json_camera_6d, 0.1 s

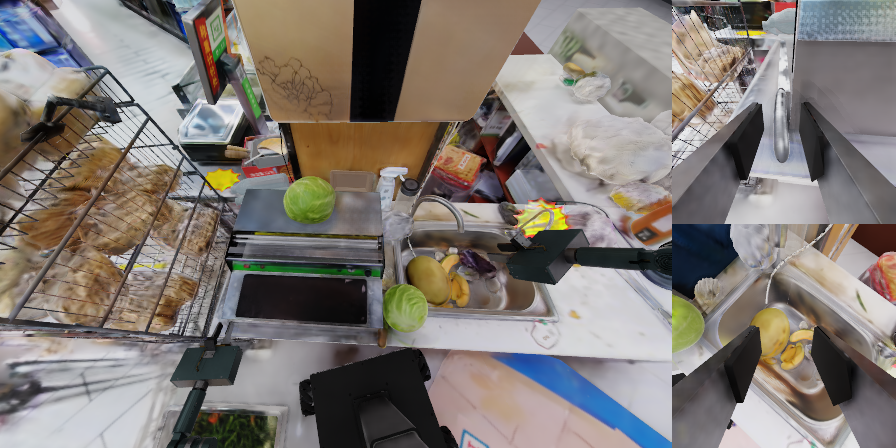R 458 80 623, -29 7 95, 80 -53 28, 40. L -353 329 705, -2 -56 83, 100 -5 0, 28. Base. Camera 806, -3 -51 -86
{"right": {"position": [0.458, 0.080, 0.623], "rotation": [-0.525, -0.846, -0.095, 0.801, -0.529, 0.281], "gripper": 0.040}, "left": {"position": [-0.353, 0.329, 0.705], "rotation": [-0.041, -0.825, -0.563, 0.999, -0.047, -0.003], "gripper": 0.028}, "base": [0.000, 0.000, 0.000]}

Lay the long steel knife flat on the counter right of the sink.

{"right": {"position": [0.458, 0.080, 0.623], "rotation": [-0.525, -0.846, -0.094, 0.801, -0.528, 0.281], "gripper": 0.040}, "left": {"position": [-0.354, 0.333, 0.707], "rotation": [-0.042, -0.828, -0.559, 0.999, -0.049, -0.003], "gripper": 0.028}, "base": [0.000, 0.000, 0.001]}
